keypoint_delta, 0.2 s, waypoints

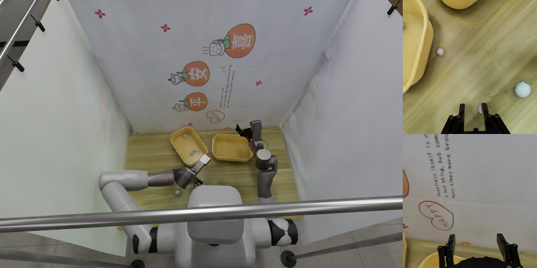R 217 1046 700, -22 28 94, 98 3 22, 70. L -40 1245 461, 24 93 28, 76 0 -65, 27. Camera 1295, -2 85 53, 100 2 0

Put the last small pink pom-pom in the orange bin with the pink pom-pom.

L502511473501502493495503500
